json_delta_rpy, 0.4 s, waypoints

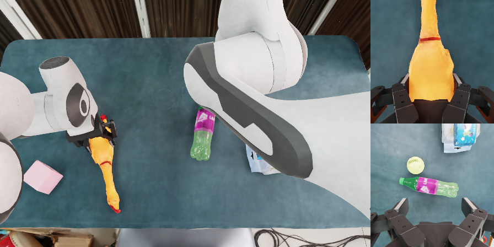R 478 -58 274, 0 1 -100, -100 -9 0, 85. L 397 314 38, -30 -12 -95, -34 94 -1, 60. Camera 133 11 875, 39 4 -92, 7 -100 -1

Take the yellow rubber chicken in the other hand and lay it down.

{"right": {"position": {"x": -0.8, "y": -0.8, "z": 0.1}, "rotation": {"roll": -0.1, "pitch": 0.0, "yaw": 0.1}}, "left": {"position": {"x": 2.1, "y": 0.3, "z": -0.8}, "rotation": {"roll": 0.2, "pitch": -0.2, "yaw": 0.0}, "grip": 1.00}}
